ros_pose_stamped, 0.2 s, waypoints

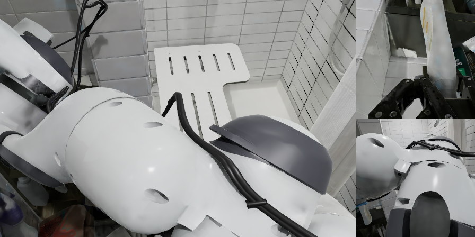R 418 600 337, 56 12 -82, -21 98 0, 39. Camera -152 279 877, 63 -2 -77, -3 -100 0
pose: {position: {x: 0.4183, y: 0.5999, z: 0.3372}, orientation: {x: -0.103, y: 0.948, z: 0.032, w: 0.300}}
gripper: {position: 0.0385}

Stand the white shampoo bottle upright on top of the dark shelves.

pose: {position: {x: 0.5088, y: 0.6173, z: 0.3272}, orientation: {x: -0.021, y: 0.954, z: 0.004, w: 0.299}}
gripper: {position: 0.0003}
